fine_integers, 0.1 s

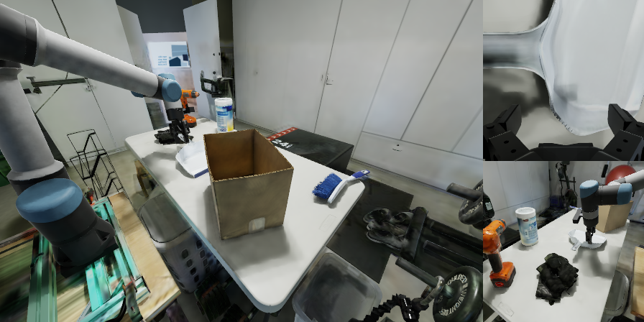R 448 149 89, -11 -32 -94, 12 -95 30, 85. Camera 138 -602 447, 58 62 -53, 72 -69 -2
44791,14862,8904,28171,1392,-1755,8458

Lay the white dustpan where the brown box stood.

done
